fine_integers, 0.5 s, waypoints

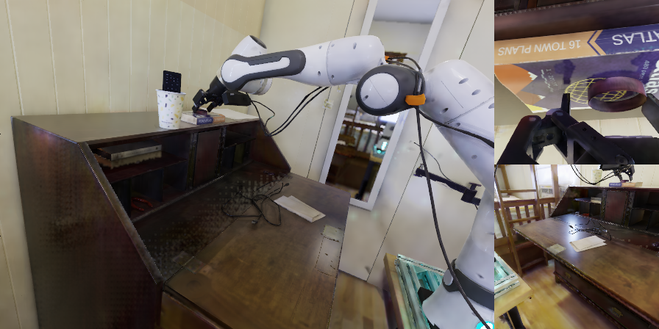R 893 -258 290, 63 -16 -76, 25 97 0, 76. Camera 366 587 421, 31 -90 -32, -91 -38 17
89314,-25830,29016,3003,24161,-1165,7568

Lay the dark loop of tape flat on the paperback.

86231,-24968,34327,3018,24171,-1185,7640
